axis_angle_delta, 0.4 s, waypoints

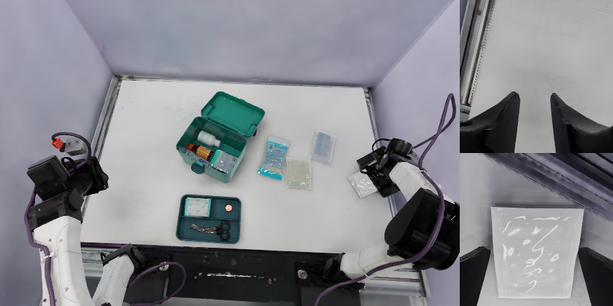R 332 -503 25, 20 -43 -88, -89 -45 2, 91. L 243 424 175, 66 20 -72, 28 -96 0, 34. Camera 49 10 866, 39 2 -92, 5 -100 0

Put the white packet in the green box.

right position: -0.1 -0.1 -0.9; rotation: -0.35 -0.36 -0.87 1.2; gripper: 8.5
left position: 0.0 0.0 0.0; rotation: 0.07 0.17 0.98 0.1
